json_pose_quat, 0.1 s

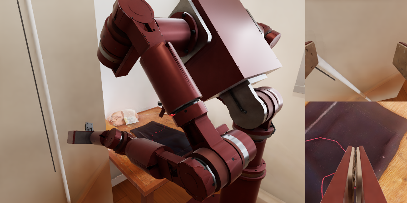R 360 -81 116, 31 26 -91, 64 -77 0, 0. L 270 429 197, 92 1 -40, -13 -94 -32, 74. Camera -406 633 586, 72 -60 -34, -64 -77 0
{"right": {"position": [0.360, -0.081, 0.116], "rotation": [0.072, -0.920, -0.334, -0.194], "gripper": 0.000}, "left": {"position": [0.270, 0.429, 0.197], "rotation": [0.101, -0.824, 0.146, -0.538], "gripper": 0.074}}

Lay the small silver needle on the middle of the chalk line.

{"right": {"position": [0.351, -0.043, 0.096], "rotation": [0.100, -0.856, -0.474, -0.180]}, "left": {"position": [0.270, 0.428, 0.198]}}
